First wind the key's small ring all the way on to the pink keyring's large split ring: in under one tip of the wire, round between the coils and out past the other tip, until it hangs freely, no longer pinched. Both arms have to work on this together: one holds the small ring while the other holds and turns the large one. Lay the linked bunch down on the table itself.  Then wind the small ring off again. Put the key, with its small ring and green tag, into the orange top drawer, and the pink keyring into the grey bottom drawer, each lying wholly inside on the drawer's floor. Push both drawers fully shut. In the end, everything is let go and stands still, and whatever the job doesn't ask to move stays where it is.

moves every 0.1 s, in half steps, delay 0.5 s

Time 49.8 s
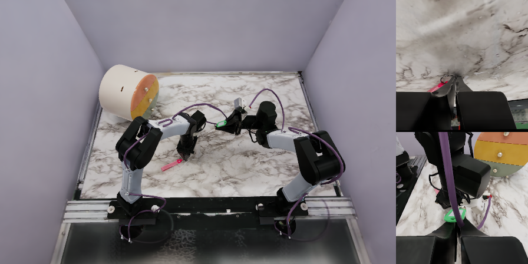C560 R520690369400502504504502600002 L488737354502600499595498470004

L496508501
L496508501
L494508500
L496508501
L496508501
L496508501
L496508501
L496508501
L496508501
L496508501
L494508500
L496504501
L496500501
L496494501
L496486501
L496476501
L496464501
L496448501
L500430503
L511410509507506485497
L518394513515512469497
L522384515520518457497
L524384513520522448497
L522400509517526448497
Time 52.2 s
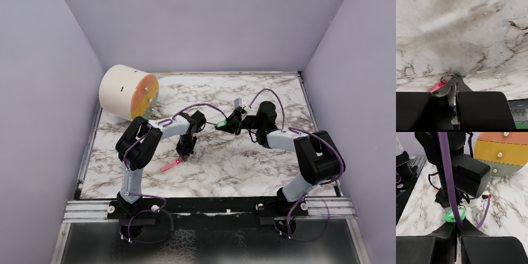C560 R520690369400502504504502600002 L486736353499600498595501470004

L525414506516528447497
L531420506516530447497
L537418509518530444497
L539414512521530441497
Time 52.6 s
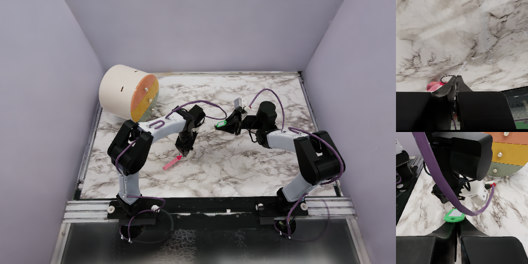C560 R520690369400502504504502600002 L488723356511599506593492465004

L542414512524530441497
L543416514526532440497
L545418515526532440497
L546420514527532438497
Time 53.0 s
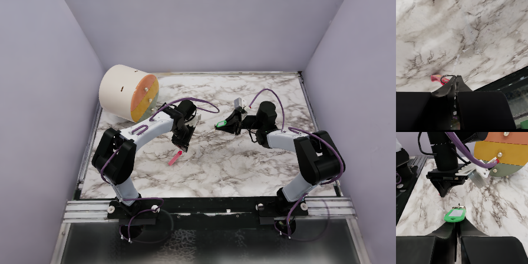C560 R520690369400502504504502600002 L489715357531595510587476457004

L546420514527532438497
L549420514529534437497
L551416516531534434497
L552418517533534436497
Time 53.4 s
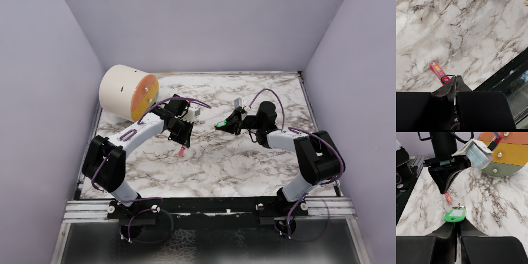C560 R520690369400502504504502600002 L493708358552585513576462447004

L551418516534534434497
L552418517534534434497
L550418518536534433497
L549424517537534435497
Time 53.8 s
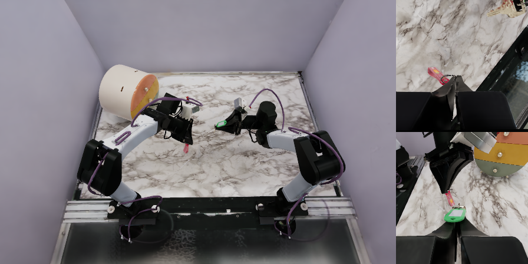C560 R520690369400502504504502600002 L497704361570570513561451438004

L549430517534534434497
L548440515531532440497
L543442514530530444497
L535440511528526451497
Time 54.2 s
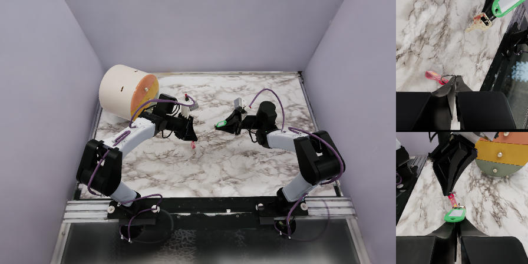C560 R520690369400502504504502600002 L502701363586550512542445428004

L529440508527524455497
L524442505527522461497
L520450503524522464497
L518454502524522467497
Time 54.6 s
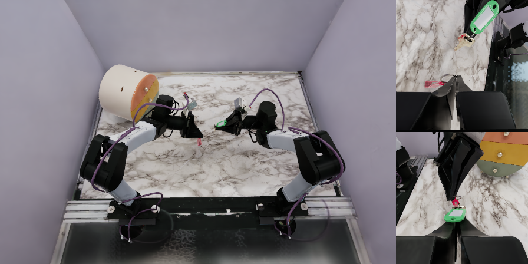C560 R520690369400502504504502600002 L508699366596528507522445420004

L516458499522520471497
L507458496519516479497
L503458492516512485497
L499460490514510489497
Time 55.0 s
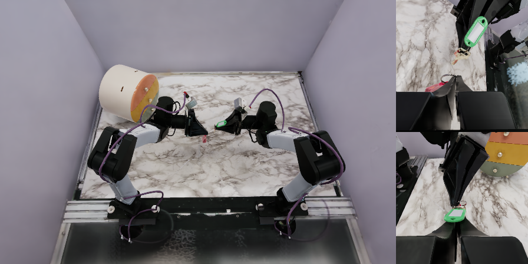C560 R520690369400502504504502600002 L512697368599512503509447415004

L499468490513510493497
L497474491511508495497
L499478493510508496497
L499480499507504496497
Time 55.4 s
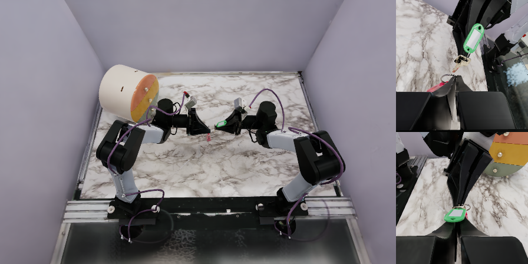C560 R520690369400502504504502600002 L514696369600503499501450413004

L499482501506502497497
L498484504
L500486506
L500488506
